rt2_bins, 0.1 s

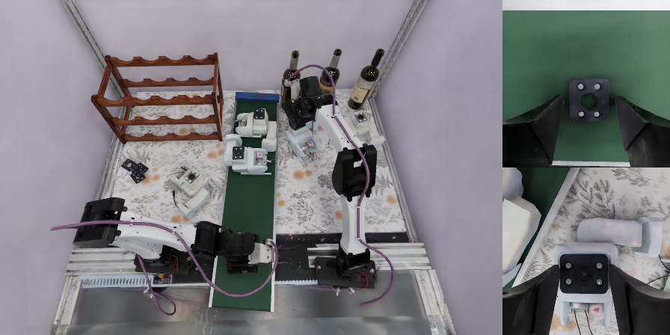R 529 -134 130, 55 25 -80, 49 -87 7, 55. L 5 27 53, 0 -55 -83, -100 -1 1, 60. Camera -166 -5 987, 48 4 -88, 7 -100 0

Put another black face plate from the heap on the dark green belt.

0 128 128 128 127 128 128 38 128 128 128 128 128 128 80
